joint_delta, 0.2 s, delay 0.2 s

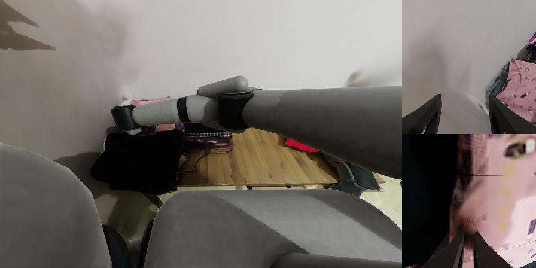R joints -71 -32 -81 -63 10 70 -26, 471 297 252, 56 15 -82, 79 22 58, 9. L joints -83 116 -46 -109 59 4 -47, 425 405 688, 89 -29 -35, -45 -60 -67, 44. Torso joints 709. Base. Camera 64 58 624, 70 -1 -71, -1 -100 0

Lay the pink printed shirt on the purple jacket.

R504501499498505500496491 L500500500500500500500502 B500500499
